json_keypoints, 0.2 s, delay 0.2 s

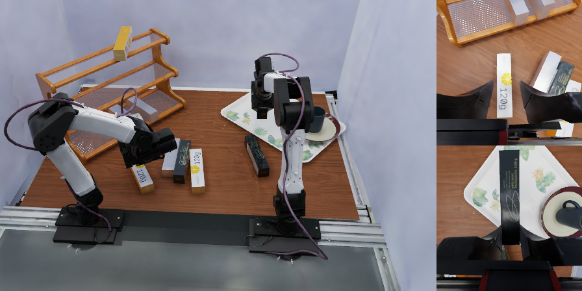R 480 -235 116, 67 -1 -74, 3 -100 4, 37. L 212 190 88, 72 39 -57, 48 -88 1, 62. Camera -719 -123 1005, 74 3 -67, 5 -100 1
{"right": {"points": [399.7, -233.8, 204.9, 479.1, -206.3, 114.7, 480.9, -262.8, 116.8]}, "left": {"points": [125.1, 143.1, 156.3, 231.9, 154.2, 88.9, 192.2, 226.2, 87.9]}}

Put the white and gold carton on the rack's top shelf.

{"right": {"points": [429.9, -236.2, 201.7, 513.5, -219.6, 116.6, 515.0, -239.6, 116.6]}, "left": {"points": [119.6, 149.3, 152.3, 225.3, 160.5, 83.1, 185.7, 232.7, 83.3]}}
